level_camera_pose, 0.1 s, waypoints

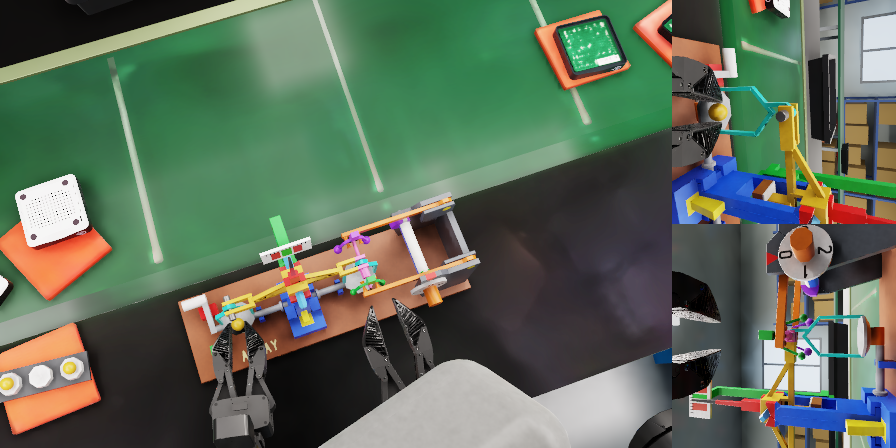R 65 938 165, -33 -14 94, -94 0 -33, 27. L -148 1078 160, -13 27 96, 99 0 13, 19. Camera 1142, 0 96 29, 100 0 0
R516735291467486594406500467027 L463770290487527596599500513019

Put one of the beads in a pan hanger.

R516735291467485593406500466028 L462770291487526596599500513005
